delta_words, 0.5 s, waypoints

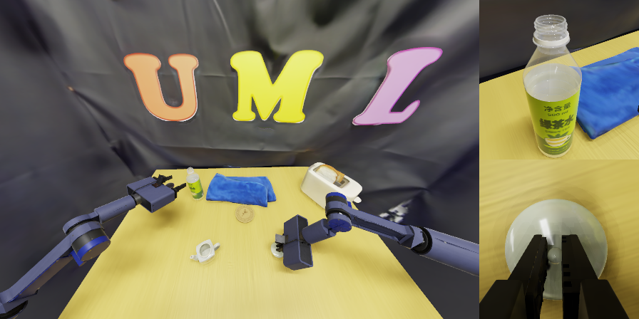R 157 612 192, -35 93 9, 26 1 96, 7. L -276 442 391, 47 34 81, 86 0 -50, 81. Base. Camera 651, 0 63 78, 100 0 0

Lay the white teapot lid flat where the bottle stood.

R left 2 down 2 away 2 close 7 L left 1 tipaway 0 open 1 B500500500
